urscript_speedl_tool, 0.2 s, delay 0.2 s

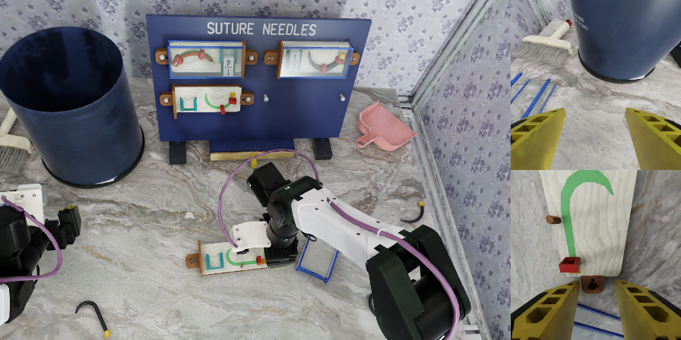R 128 820 300, -1 100 1, -16 -2 99, 44. L -336 785 342, -9 57 82, 99 -4 13, 76. Camera 841, 9 85 51, 99 -11 0

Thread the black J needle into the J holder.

speedl(in_tool([0.010, 0.019, -0.064, -0.04, 0.04, 0.00]), a=5) # right
rq_move(136) # right
speedl(in_tool([-0.107, 0.055, -0.094, -0.02, -0.67, -0.33]), a=5) # left
rq_move(129) # left
